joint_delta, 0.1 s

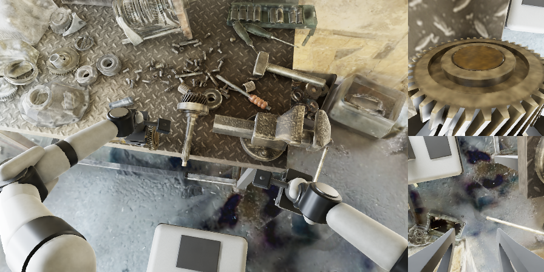R joints -49 81 -75 -138 8 52 -39, 287 -219 169, 3 7 -100, 98 -19 2, 43. L joints -39 46 -59 -87 -14 35 -62, 434 245 44, -8 -2 -100, -99 -11 9, 52. Camera 124 -19 1000, 34 5 -94, 15 -99 0

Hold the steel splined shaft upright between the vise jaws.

R488493496502496499493502 L500500504501502498500459
